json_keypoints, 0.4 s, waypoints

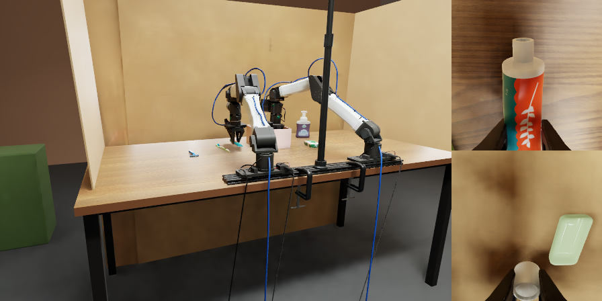R 468 -55 34, 3 4 -100, 99 -11 2, 18. L 494 155 33, 4 -4 -100, 2 -100 4, 25. Camera -877 726 337, 91 -34 -23, -35 -94 0
{"right": {"points": [464.5, -59.4, 153.9, 448.8, -52.6, 33.6, 486.6, -57.0, 34.5]}, "left": {"points": [489.5, 160.2, 152.6, 494.9, 132.7, 33.8, 493.9, 177.7, 31.9]}}

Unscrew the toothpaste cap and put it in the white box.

{"right": {"points": [466.9, -59.9, 141.0, 459.1, -57.7, 20.9, 479.0, -60.2, 21.2]}, "left": {"points": [485.1, 155.0, 135.0, 485.5, 144.1, 15.1, 485.3, 164.1, 14.9]}}
